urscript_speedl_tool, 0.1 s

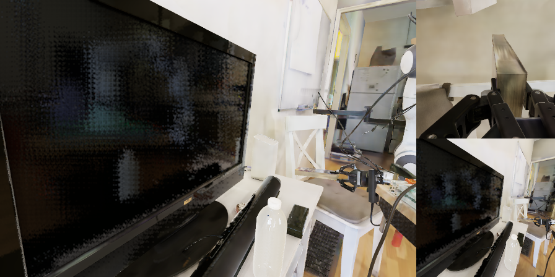R 624 374 931, -71 19 68, -7 -98 19, 28. Camera 410, 1 22 98, 100 -4 0

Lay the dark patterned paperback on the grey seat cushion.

speedl(in_tool([-0.061, -0.053, 0.007, 0.09, -0.33, 0.00]), a=5)
rq_move(255)
